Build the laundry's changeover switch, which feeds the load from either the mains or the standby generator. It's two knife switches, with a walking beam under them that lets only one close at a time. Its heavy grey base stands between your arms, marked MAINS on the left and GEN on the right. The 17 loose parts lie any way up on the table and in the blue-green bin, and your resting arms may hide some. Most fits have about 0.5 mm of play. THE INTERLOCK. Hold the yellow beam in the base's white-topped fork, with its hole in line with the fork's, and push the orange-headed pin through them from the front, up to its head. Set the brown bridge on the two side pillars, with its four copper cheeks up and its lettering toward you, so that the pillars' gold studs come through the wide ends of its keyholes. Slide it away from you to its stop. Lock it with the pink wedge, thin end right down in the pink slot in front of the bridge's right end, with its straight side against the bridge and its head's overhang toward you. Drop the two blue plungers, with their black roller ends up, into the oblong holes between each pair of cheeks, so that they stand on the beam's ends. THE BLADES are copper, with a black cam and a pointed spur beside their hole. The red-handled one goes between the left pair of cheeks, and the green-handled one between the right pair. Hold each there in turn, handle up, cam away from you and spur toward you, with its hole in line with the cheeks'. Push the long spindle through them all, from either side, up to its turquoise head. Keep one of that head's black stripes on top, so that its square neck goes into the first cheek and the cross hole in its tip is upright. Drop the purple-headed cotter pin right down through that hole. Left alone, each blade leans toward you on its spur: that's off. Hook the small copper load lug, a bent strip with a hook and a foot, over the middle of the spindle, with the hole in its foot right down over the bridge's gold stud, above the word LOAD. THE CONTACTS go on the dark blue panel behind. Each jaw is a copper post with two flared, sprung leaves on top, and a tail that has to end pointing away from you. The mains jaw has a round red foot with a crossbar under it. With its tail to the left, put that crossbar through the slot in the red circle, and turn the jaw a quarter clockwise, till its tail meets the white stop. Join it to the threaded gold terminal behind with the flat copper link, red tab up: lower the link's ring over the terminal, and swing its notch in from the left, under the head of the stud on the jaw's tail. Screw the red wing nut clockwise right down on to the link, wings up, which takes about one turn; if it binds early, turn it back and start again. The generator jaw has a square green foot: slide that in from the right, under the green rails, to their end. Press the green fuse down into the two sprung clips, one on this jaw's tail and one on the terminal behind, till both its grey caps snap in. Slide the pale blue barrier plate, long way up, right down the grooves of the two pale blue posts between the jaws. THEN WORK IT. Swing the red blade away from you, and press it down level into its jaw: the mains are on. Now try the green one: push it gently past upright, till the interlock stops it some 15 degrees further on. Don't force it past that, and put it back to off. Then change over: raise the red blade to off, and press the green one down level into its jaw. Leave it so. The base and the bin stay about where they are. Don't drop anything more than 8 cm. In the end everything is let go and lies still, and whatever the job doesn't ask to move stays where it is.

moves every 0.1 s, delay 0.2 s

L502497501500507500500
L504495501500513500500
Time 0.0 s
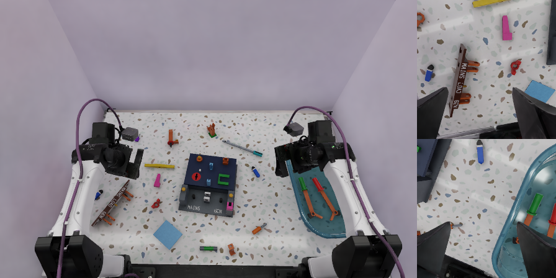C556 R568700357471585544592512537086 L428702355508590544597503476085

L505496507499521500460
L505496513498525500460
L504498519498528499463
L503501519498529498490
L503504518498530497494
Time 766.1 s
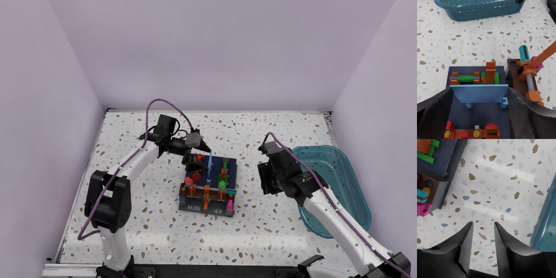C556 R550706345483582555595500530027 L502705368596526488488501401071

L499500490
L500499490
L500497492
L500497492
L500497492
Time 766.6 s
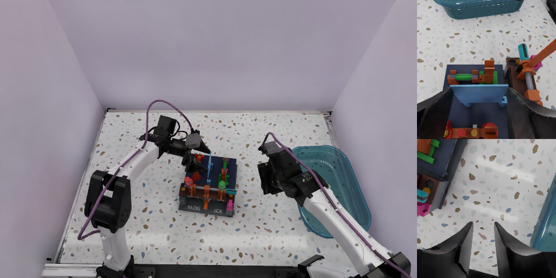C556 R550706345483582555595500530027 L501706367596526488488500401071

L500497492
L500497492
L500497493
L500497495
L501497496
L500497496
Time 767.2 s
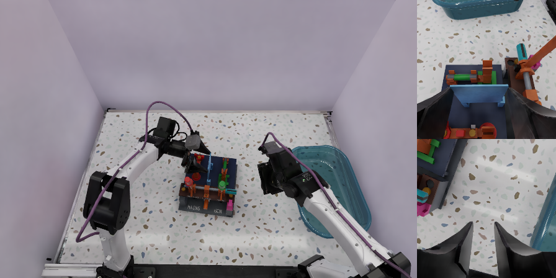C556 R550706345483582555595500530027 L501706366596526488488501401071

L500497497
L500497497
L500498497
L500497500
L500498501
L500498502
L500497503
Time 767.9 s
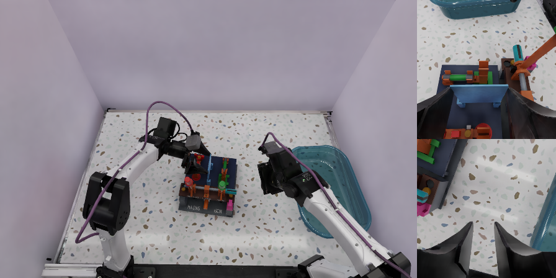C556 R550706345483582555595500530027 L501705364596526487487497401071

L500497503
L500498503
L500498503
L500498503
L500498503
L501498503
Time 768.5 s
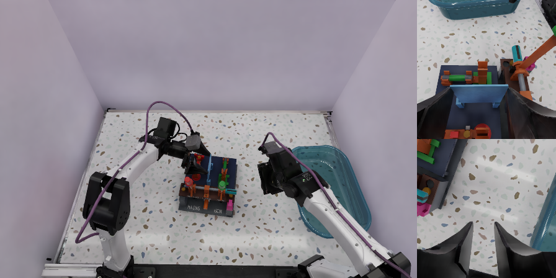C556 R550706345483582555595500530027 L501705364596525487487497401071

L501499502
L501497503503500498490
L501496503503501497490
L501497502502501498490
hold
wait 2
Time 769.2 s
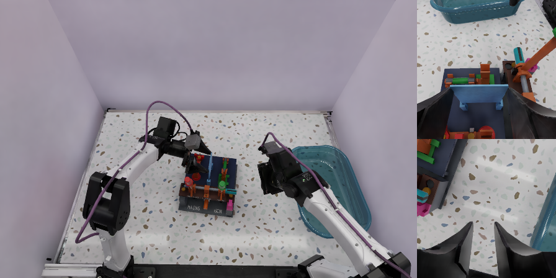C556 R550706345483582555595500530027 L502704365596524487486500401071

L499501500
L498501500
L498502500
L498503499
L498504499
L497504498
L496505499
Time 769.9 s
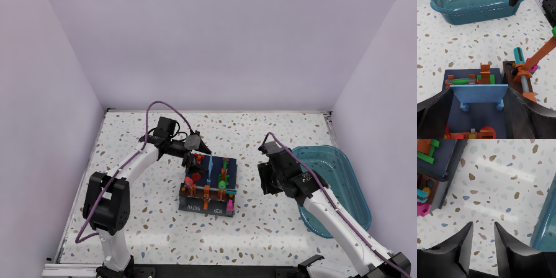C556 R550706345483582555595500530027 L502704365596523486486502401071

L496506500
L496507501
L497507502497499501490
L498508501497498501490
L499509501496498501490
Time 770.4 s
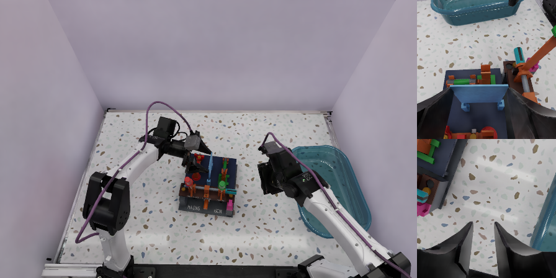C556 R550706345483582555595500530027 L502704365596523486485503401071

L500510500497499501490
L500510498496499501490
L499511496496499501490
L497512495495499502490
L496511496495499502490
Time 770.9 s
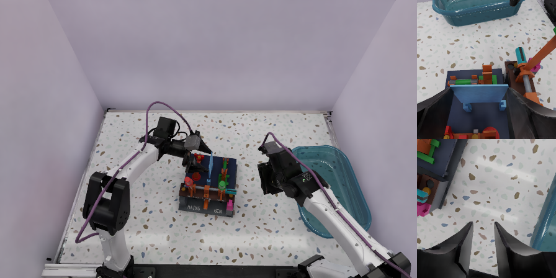C556 R550706345483582555595500530027 L502704366596523487485505401071

L496509498496499501490
L496509499496499501490
L495510500496499501490
L496513500496499501490
L496516500496499502490
L497519500496499502490
L497521500496499502490
L497524500496499502490
L498525500496499502490
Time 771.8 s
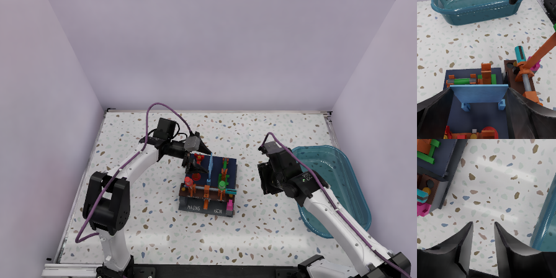C556 R550706345483582555595500530027 L502705365596523486485504401071

L498528500496498502490
L499531501496498503490
L500500500500500500490
L500500500500500500490
hold
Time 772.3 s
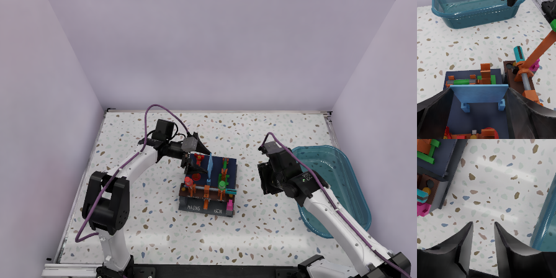C556 R550706345483582555595500530027 L501705365597519486484505401071

hold
L502500501498499502490
L503498502497498504490
L504497503496498506490
L505496504495497508490
L503500503494497507490
L501508502494497507490
